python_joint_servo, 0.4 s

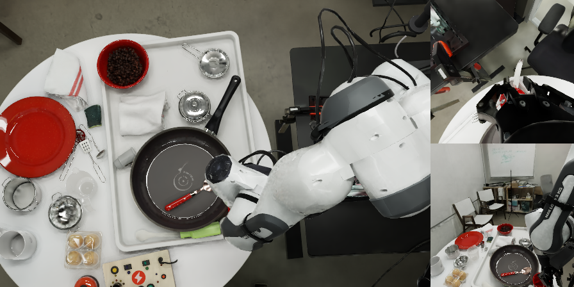R joints 37 27 -16 -145 57 142 9, 303 169 134, -36 30 -88, 65 76 -1, 44. Camera 444 244 1497, -2 -22 -98, -100 8 0
arm.servo_j([0.652, 0.470, -0.273, -2.531, 0.997, 2.476, 0.164])
arm.gripper.move(0.044)

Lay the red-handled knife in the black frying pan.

arm.servo_j([0.633, 0.547, -0.239, -2.485, 1.042, 2.493, 0.100])
